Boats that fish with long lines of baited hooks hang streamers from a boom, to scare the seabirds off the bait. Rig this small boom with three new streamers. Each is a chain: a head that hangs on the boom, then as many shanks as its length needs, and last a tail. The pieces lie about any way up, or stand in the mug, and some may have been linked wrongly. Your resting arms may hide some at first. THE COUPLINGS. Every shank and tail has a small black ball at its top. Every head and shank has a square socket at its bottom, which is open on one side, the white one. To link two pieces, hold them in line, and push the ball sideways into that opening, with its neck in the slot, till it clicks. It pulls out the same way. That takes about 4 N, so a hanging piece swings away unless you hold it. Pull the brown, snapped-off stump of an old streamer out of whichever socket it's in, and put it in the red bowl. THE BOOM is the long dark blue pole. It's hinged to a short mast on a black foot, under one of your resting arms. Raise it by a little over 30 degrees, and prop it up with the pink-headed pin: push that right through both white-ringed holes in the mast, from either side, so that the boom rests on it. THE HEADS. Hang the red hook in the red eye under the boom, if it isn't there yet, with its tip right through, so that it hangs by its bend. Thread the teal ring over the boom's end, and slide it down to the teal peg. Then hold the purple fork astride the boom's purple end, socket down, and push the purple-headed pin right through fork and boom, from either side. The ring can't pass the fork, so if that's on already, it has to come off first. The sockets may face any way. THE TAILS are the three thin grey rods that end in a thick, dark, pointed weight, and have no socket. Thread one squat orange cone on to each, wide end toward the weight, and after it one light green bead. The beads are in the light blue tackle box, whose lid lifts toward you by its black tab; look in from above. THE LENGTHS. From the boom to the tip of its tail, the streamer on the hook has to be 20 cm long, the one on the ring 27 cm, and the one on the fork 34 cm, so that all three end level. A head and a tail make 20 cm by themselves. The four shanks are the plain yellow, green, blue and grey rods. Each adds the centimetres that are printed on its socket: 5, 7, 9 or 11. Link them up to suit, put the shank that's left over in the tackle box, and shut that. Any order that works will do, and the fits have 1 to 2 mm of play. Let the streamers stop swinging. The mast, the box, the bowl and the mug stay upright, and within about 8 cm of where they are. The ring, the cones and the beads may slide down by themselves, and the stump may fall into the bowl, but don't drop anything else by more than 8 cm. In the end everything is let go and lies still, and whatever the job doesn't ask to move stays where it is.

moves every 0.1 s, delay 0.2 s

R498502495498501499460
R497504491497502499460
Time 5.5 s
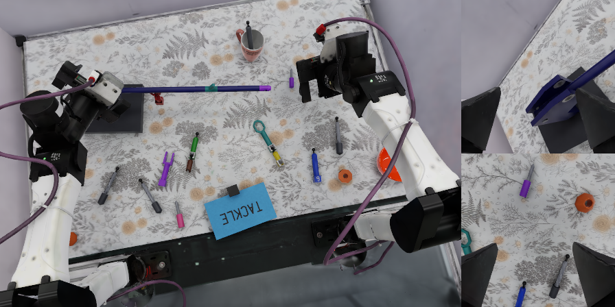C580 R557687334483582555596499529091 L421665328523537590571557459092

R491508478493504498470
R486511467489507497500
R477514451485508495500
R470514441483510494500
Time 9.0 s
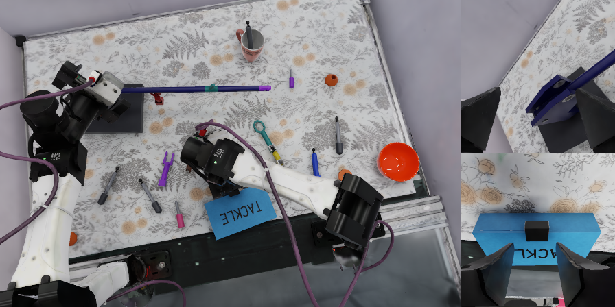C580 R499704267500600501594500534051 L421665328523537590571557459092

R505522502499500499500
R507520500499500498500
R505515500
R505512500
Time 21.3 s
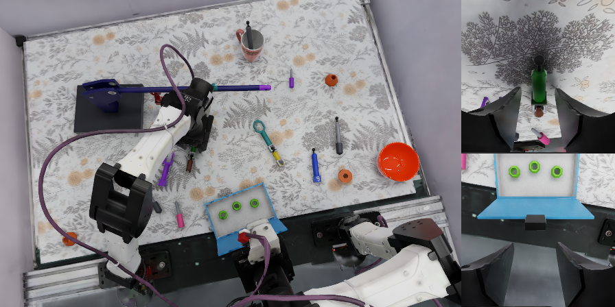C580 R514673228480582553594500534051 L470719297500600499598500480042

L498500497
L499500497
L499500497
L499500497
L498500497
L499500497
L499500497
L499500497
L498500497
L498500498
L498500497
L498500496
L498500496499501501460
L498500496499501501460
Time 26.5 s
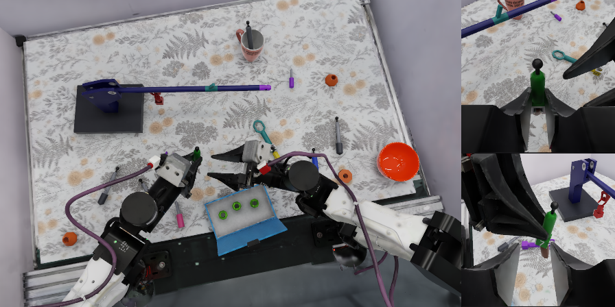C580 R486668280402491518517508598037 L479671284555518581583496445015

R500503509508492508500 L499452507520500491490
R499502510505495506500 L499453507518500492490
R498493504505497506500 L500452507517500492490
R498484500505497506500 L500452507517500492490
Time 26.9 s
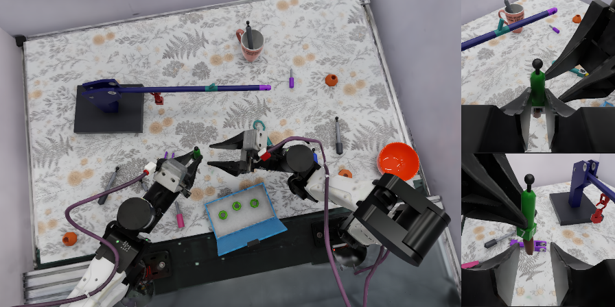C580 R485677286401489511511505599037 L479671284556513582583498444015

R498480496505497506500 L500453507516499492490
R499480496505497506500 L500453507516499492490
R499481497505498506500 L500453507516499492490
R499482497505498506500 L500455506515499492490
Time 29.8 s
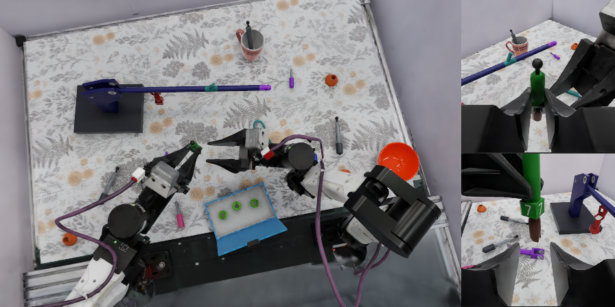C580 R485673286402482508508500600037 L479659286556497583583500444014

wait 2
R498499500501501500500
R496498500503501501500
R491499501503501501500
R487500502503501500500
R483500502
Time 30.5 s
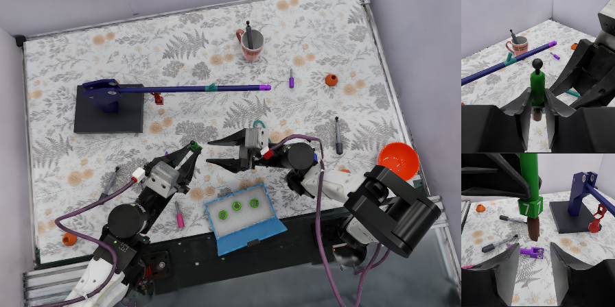C580 R485673286402482509509501600037 L479659286556497583583500444014

R480501503
R481503502501499500500
R484504501
R488503502
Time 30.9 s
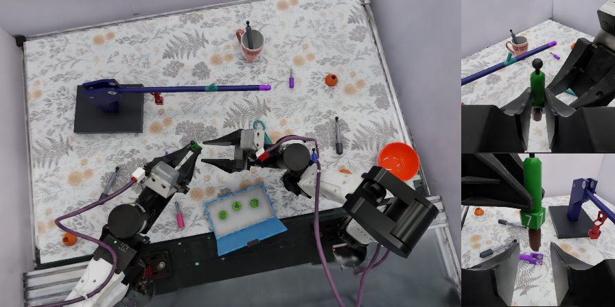C580 R480672285402481508509499600037 L479659286556497583583500444014

R490502501
R492503501
R493503501
R494504502
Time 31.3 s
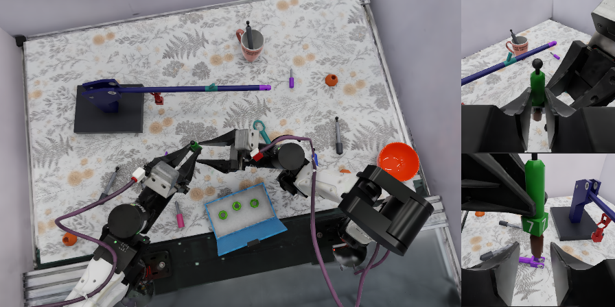C580 R479672285402481508508499600037 L479659286556497583583500444014

R494504502
R494504501502499499463
R496503500502500500463
R498500500501500500477
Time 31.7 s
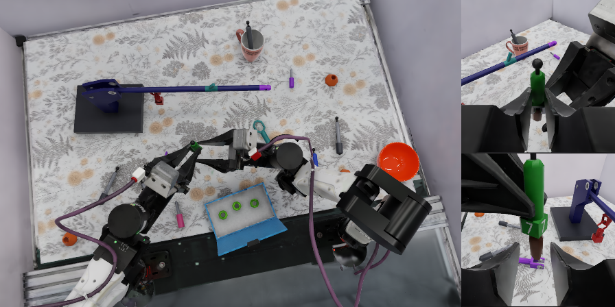C580 R478673286402481508508499600024 L479659286556497583583500444014

R500499500501500500486
R500499500500500500486
R500499500500500500486
hold
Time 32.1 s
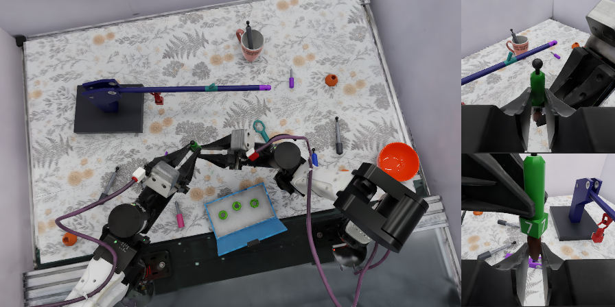C580 R477673286402482508508498600014 L479659286556497583583500444014

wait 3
R500500500
R499500500500501500490
R498501499
R496501497500502500490
R495501495
R493501492
R493502489 L502499499
R493503485501498501490 L503500498
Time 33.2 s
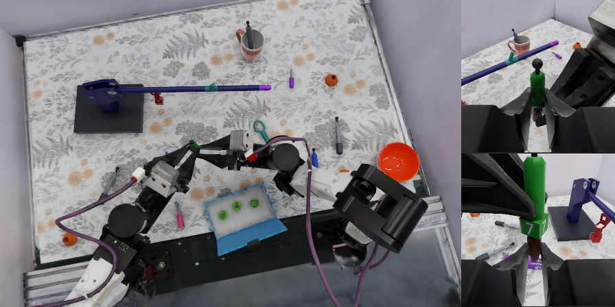C580 R476673286402481511512498599014 L478659287555497584584500445014

R494505486501497500490 L503500498
R497505492
R500503498
hold
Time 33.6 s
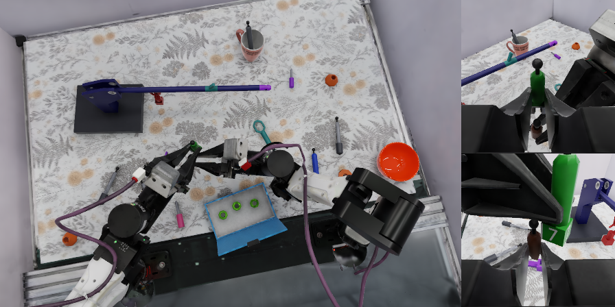C580 R474674281402482508508498600014 L479659286556497583583501444014

hold
R502500500
R502501500
R502500500
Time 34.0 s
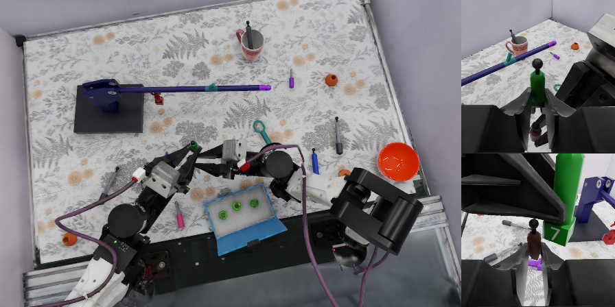C580 R473674281402482508508498600014 L479659286556497583583500444014

R502500499
R502500499
R502501499
R502503499
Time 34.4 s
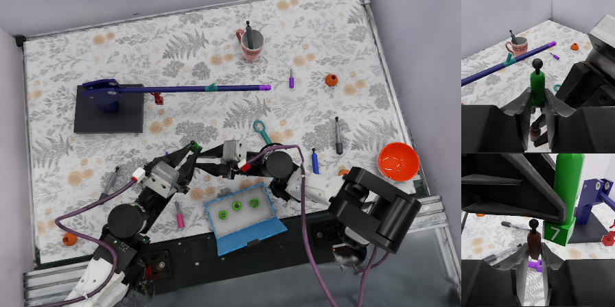C580 R473674281402481508508497600014 L479659286556496583583500444014

R502504500
R502505500
R501504500
R501503500
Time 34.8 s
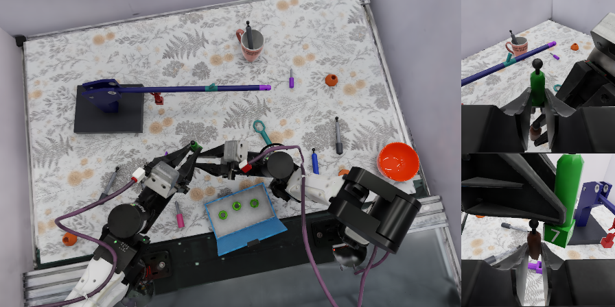C580 R474674281402480508509497600014 L479659286556496583583500444014

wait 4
R500500500500500501490 L500507500496500501490
R500499500501500502490 L501513501492500502490
R504503502499502502490 L502524502482499503490
R507505504497504502490 L504534504474498504490
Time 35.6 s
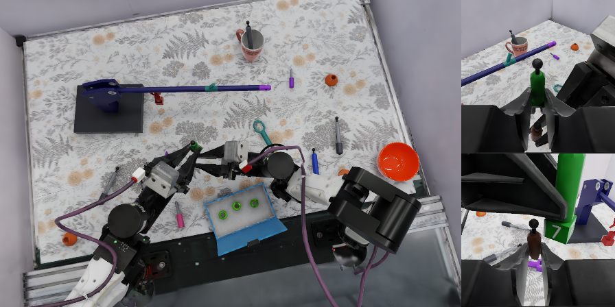C580 R474674281402481508508497600014 L479659286556497583583499444014

R517514508491509498490 L505539505466496505490
R525520511486514495490 L505542505461495505490
R540531512478519489490 L504544503457493506490
R551533512474523485490 L503545500456492506490
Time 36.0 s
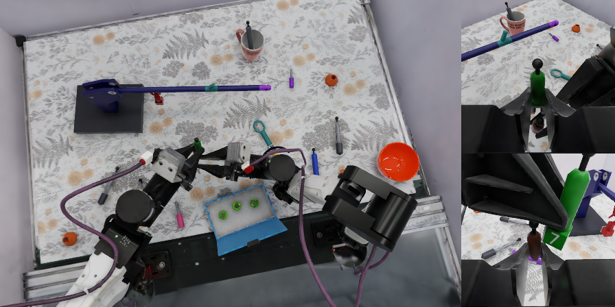C580 R478681281402486514514502599014 L480668289554520582584488447014

R562531509471525482490 L500547496455490507490
R568534505470526480490 L498548492455488508490
R572537499469525479490 L495549487455487510490
R573542495469525479490 L492549483456485511490
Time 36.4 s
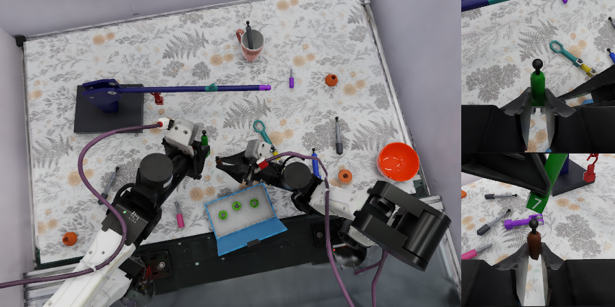C580 R495689282407505536537520591014 L483679291546554571589475462014

R571540493470523480490 L489547477457484512490
R569537491470522482490 L487545473457483513490
R567534489470521482490 L485541469458482515490
R567533486470520483490 L483538467458482517490
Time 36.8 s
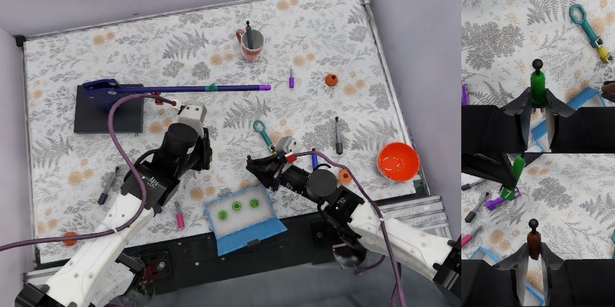C580 R515691282419524553558532575014 L482692289530581549595473486014

R566528483470518484490 L483534468462483517490
R564517483471517486490 L484531470465483517490
R560504484474515489490 L487530477472486514490
R557498482476513491490 L491528484478489512490
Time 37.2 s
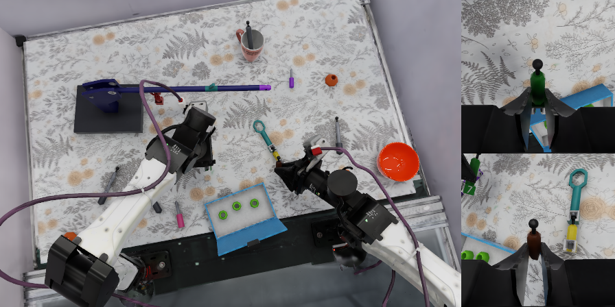C580 R536698281437546563577538551014 L481704285513597522598485509014

R558498484477514491490 L493527489485493509490
R558496486479514490490 L496524494490496506490
R561495490480516489490 L495519493492498505490
R563496493479518488490 L495516493494499504490
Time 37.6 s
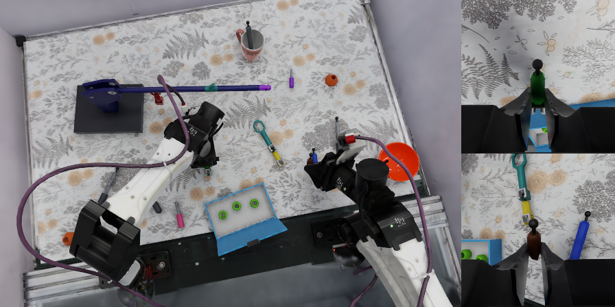C580 R557697282458562566590538521014 L480713283504600507598495518014

R566498494478520488490 L495513491494499504490
R567497496479521489490 L494510490494499504490
R569496496479523488490 L492508488494499504490
R571495496479524488490 L491507487494500504490
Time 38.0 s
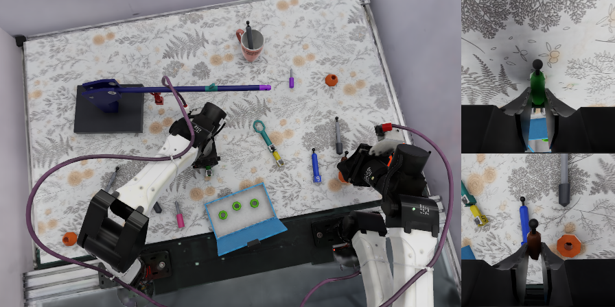C580 R579697282485580557595528486014 L481717284503600505598496519014

R570496496479524488490 L491506486494500504490
R569496497480524488490 L492505486494500504490
R560500500484520490490 L492504487494500504490
R553501503488517491490 L492504487494500504490
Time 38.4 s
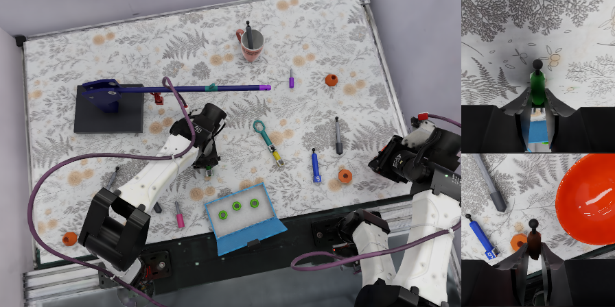C580 R601699282506593537589512455014 L481718284503600505598496520014

R541506509494512493490 L492504487494500504490
R533510514499509494490 L492503487494500504490
R522513513501506495490 L493503489495500503490
R515516510502504497490 L494501491496500503490
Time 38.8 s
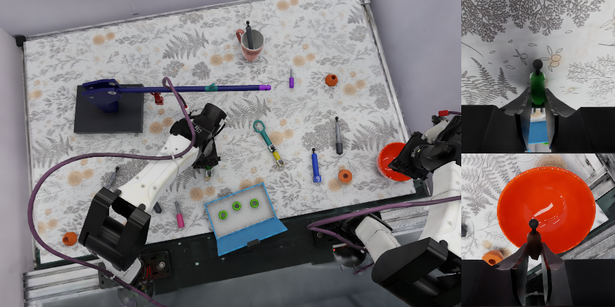C580 R614704282515596523582501443014 L480719283502600504598497520014

R506519503500503499490 L496501494497500502490
R499521496498503502490 L498500497
R496517493497502502490
R495512492498502503490
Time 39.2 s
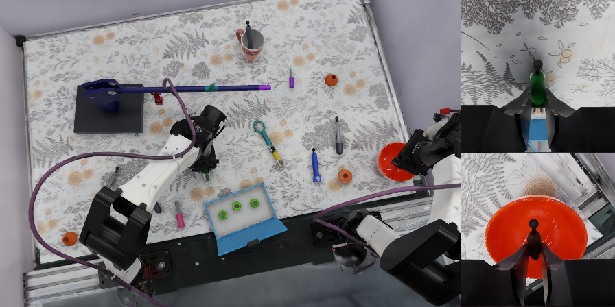C580 R617710283518596523581499442014 L479719281500600500598500520014

R496507494498502502490
R497503495499502502490 L501500502
R498501497 L501500502
R498501497 L501500502
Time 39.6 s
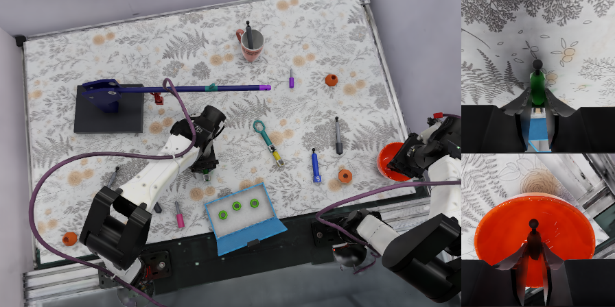C580 R616713282517596521581499442014 L479719280499600500598501520014

R498501497 L501500502
R497501497 L501500502
R497501496
R497501497
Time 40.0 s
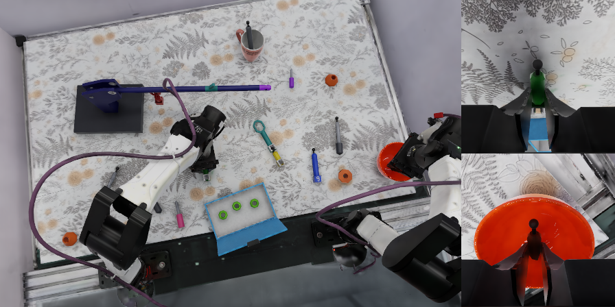C580 R616713282517596522581499441014 L479719280499600500598501520014

R497501497
R497500498
R497500498
R497500498
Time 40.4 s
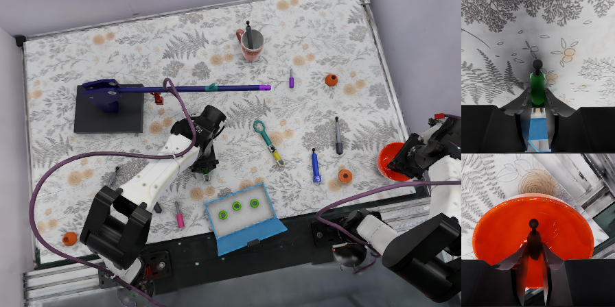C580 R616713282517596521580499440014 L479719280499600500598501520014

R498500499
hold
hold
hold
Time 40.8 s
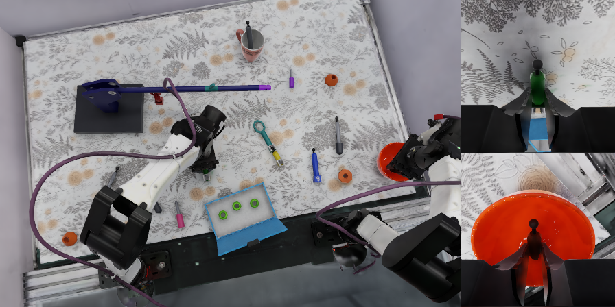C580 R616713281516597520580499440014 L479719280499600500598501520014

hold
R500500501500500500518 L500500499500500500518
R500500501500500500518 L499501498499500501518
R500500501500500500517 L499501498499500501517
L499499499
R499498498 L500498500
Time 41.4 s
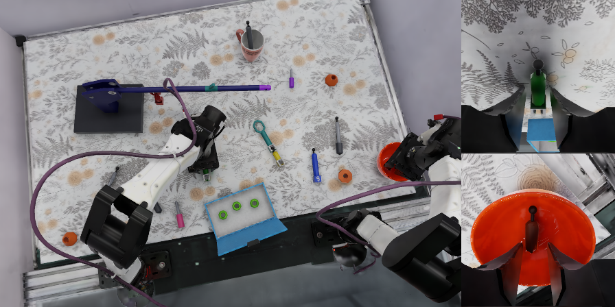C580 R616713281516597520580499440031 L478719280498600499598502520031

R498496496499500500500 L500497501
R496490494497500502500 L500495500
R494485492496500502500 L500492499
R493475495498501503515 L498486495499500500500
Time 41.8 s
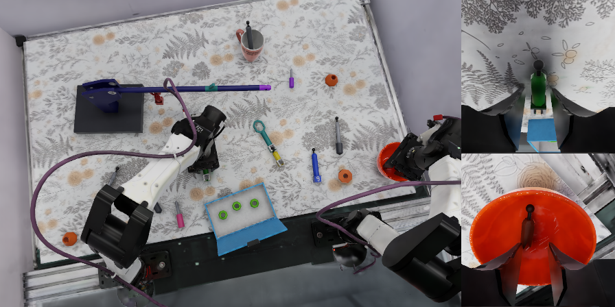C580 R615713280515597518580499440031 L478719280498600499598502520031

R493466500501501503515 L496481492497500501500
R487460510506503504510 L495473493500499502512
R481458516509506507500 L496467495503499502512
R468461526514508511500 L495464497513497501509
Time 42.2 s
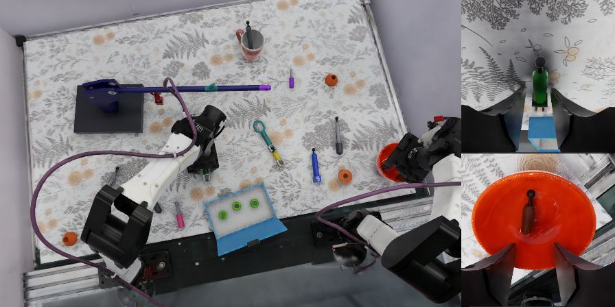C580 R613708279511598516579501439046 L478718279497600497598503520035

R459464533518510514500 L496461500521495501500
R449468538521511517500 L490463489529492502500
R444468541523512519500 L484470480534490504500
R441469543524512521500 L473482462535487507500
